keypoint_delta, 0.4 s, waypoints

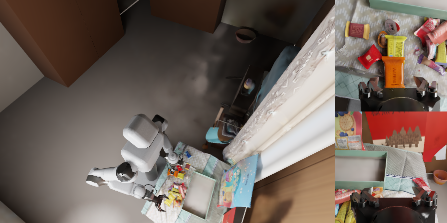R 5 1696 148, 77 57 -29, -35 -1 -94, 88. L 57 1776 452, 4 99 -12, -27 -11 -96, 79. Camera 1858, 0 84 54, 100 0 0

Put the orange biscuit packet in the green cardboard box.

L502540482491511520488494531
